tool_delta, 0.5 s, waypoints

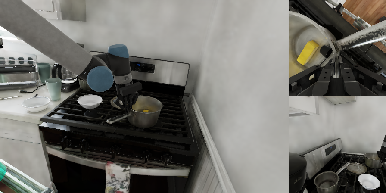R -39 379 655, 19 97 12, -82 22 -53, 6. Camera 498, 4 42 91, 99 -11 0

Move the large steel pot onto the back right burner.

R500493468500500500494
